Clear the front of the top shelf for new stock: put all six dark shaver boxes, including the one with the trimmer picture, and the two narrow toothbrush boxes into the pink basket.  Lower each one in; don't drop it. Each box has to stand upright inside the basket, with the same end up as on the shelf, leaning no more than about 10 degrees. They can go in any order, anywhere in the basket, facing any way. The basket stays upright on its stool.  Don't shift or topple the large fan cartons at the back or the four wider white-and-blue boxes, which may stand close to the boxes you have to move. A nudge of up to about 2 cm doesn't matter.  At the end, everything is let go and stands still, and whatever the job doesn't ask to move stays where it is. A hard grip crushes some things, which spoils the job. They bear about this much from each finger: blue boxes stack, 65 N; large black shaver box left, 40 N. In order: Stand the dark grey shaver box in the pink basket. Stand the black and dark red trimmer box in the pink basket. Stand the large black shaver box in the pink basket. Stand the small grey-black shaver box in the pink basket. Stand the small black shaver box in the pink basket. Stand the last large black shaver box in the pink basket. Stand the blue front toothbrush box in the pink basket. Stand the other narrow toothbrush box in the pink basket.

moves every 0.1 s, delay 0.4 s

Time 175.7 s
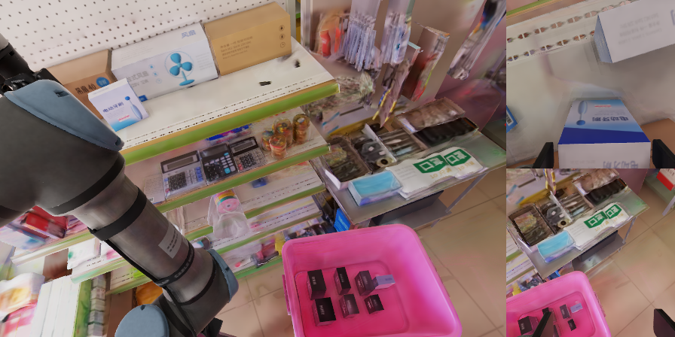C552 R609584296516587546595499470087 L340594390499600500400499496087

L500500500500500500460
L500500500500500500460
hold
hold
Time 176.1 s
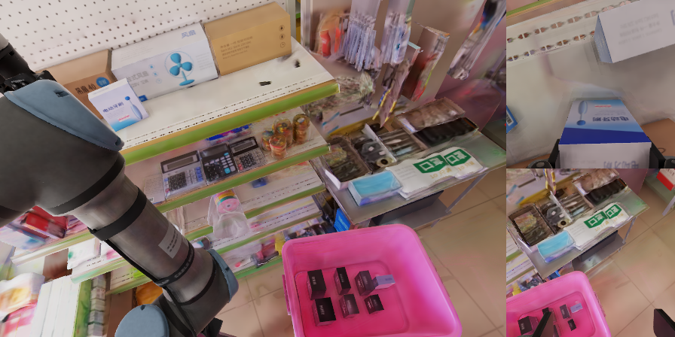C552 R609584296516587546595499470087 L340594390499600500400499496071

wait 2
L500494500
L500488500
L500482500
L500479500
L499484501
L499489501
L499494501
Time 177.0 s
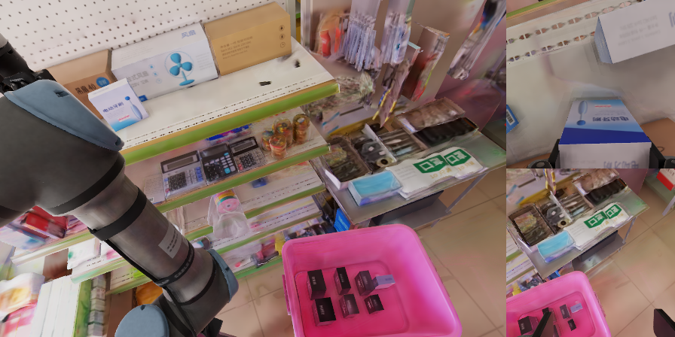C552 R609584296516587546595499470087 L340593390499600500400499496071

L499498501
hold
hold
hold
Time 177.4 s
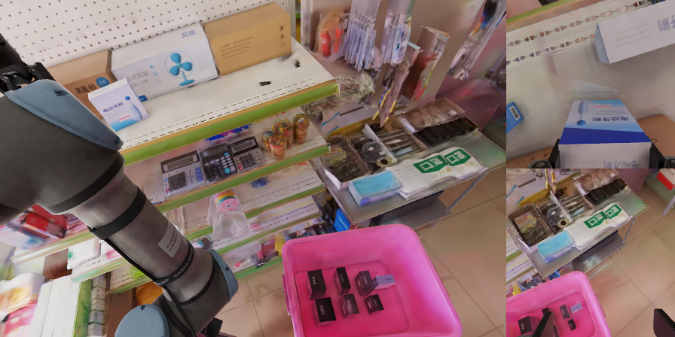C552 R609584296516587546595499470087 L340588390499600500400499496071

hold
hold
hold
hold
